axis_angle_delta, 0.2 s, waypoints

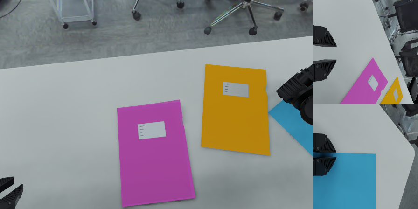R 492 -539 20, 34 -55 -76, -85 -52 0, 9. L 243 358 159, 60 -51 -62, -65 -76 0, 27. Camera 165 12 770, 39 -4 -92, -11 -99 0

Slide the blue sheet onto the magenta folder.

right position: -0.1 -0.1 0.3; rotation: 0.08 -0.99 0.12 0.1; gripper: 0.0
left position: 0.0 0.0 0.0; gripper: 2.8
